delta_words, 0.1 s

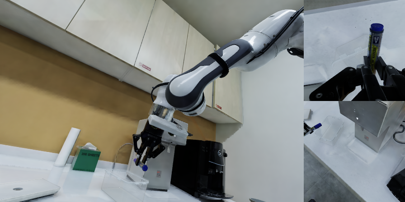R -31 50 500, -19 96 23, -92 -9 -38, 18. Camera 194, -8 -36 93, 98 -22 0

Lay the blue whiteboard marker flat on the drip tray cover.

R left 97 down 10 near 27 tipnear 2 cw 15 tipleft 2 close 18
